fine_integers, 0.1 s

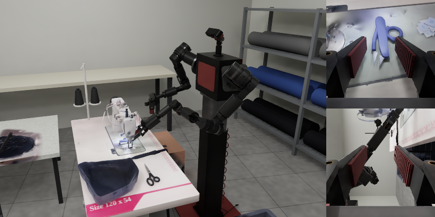R 328 -244 125, 31 95 -1, 0 -1 -100, 44. L 532 -28 29, 77 -14 -62, -17 -99 1, 45. Camera 936 1678 870, -32 -88 -34, -94 34 0
32767,-24395,12510,-15641,2541,-2493,4361,53176,-2759,2890,27472,-2297,13269,4520

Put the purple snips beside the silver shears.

32712,-24052,12815,-15624,2424,-2495,4526,53994,-2782,2094,27476,-2495,13385,4696
